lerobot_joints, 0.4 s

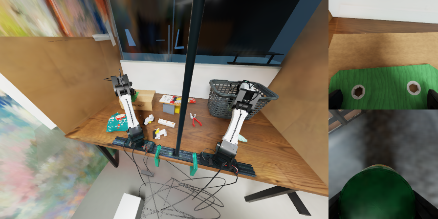R joints -22 147 140 -59 2 8, 544 -473 107, 37 -20 -91, -49 -87 -1, 65. L joints 38 126 92 -8 25 20, 502 556 129, 80 10 -59, 11 -99 -2, 89. Camera -296 9 621, 76 17 -63, 22 -98 0
{"right_j1.pos": -21.8, "right_j2.pos": 146.6, "right_j3.pos": 140.0, "right_j4.pos": -59.3, "right_j5.pos": 2.0, "right_j6.pos": 8.3, "right_grip.pos": 59, "left_j1.pos": 38.3, "left_j2.pos": 125.5, "left_j3.pos": 92.2, "left_j4.pos": -7.6, "left_j5.pos": 25.3, "left_j6.pos": 19.9, "left_grip.pos": 81}

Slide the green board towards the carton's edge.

{"right_j1.pos": -21.8, "right_j2.pos": 146.4, "right_j3.pos": 139.5, "right_j4.pos": -58.9, "right_j5.pos": 2.0, "right_j6.pos": 8.3, "right_grip.pos": 81, "left_j1.pos": 36.6, "left_j2.pos": 129.0, "left_j3.pos": 106.5, "left_j4.pos": -22.8, "left_j5.pos": 21.3, "left_j6.pos": 18.2, "left_grip.pos": 82}
